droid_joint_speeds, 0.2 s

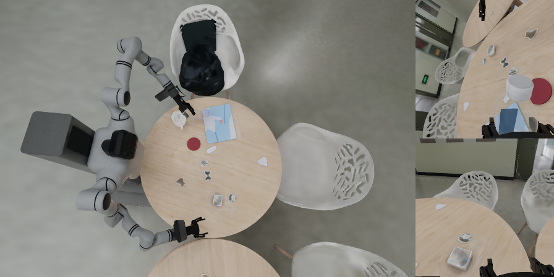R joints 1 123 -55 -96 -128 -67 125, 431 -317 143, 79 23 -57, 28 -96 1, 66. L joints -2 -39 158 92 -34 46 35, 294 307 199, 63 -57 -52, -63 2 -78, 60. Camera 445 -219 1503, -2 28 -96, 100 8 0

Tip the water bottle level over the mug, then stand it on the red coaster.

[0.00, 0.00, 0.00, 0.00, 0.00, 0.00, 0.00, 0.00, -0.15, -0.10, -0.07, 0.33, 0.02, -0.41, -0.68, 0.70]
